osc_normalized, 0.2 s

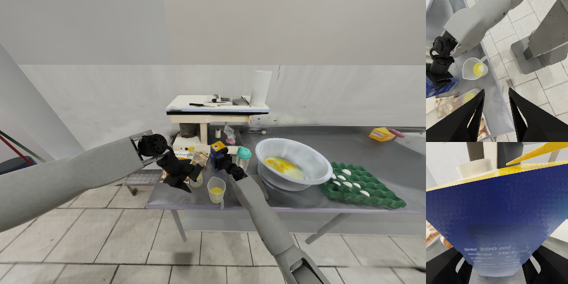R 751 25 100, 87 44 -20, 45 -89 0, 66. L 433 143 245, -4 -47 -88, -91 39 -16, 44. Base. Camera 154 60 644, 82 0 -57, 0 -100 0

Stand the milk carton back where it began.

[0.002, -0.012, -0.006, 0.003, 0.005, -0.003, 0.44, 0.000, 0.000, 0.000, 0.000, 0.000, 0.000, -0.01, 0.000, 0.000, 0.000]
